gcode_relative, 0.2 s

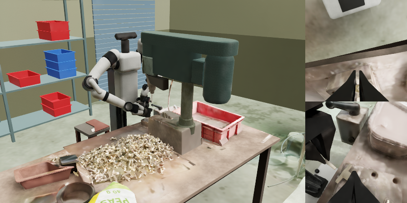R 220 20 73, -33 80 -50, 93 38 0, 0. L 153 40 56, 14 -4 -99, 30 95 0, 5. Camera 1577 -1185 832, -69 63 -34, 67 74 0

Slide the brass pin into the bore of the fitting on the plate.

T1 G91 G1 X-1.4 Y1.8 Z-5.5
T2 G91 G1 X0.9 Y-1.4 Z-0.4 A-0.4 B-1.1 C-0.6 S0.0
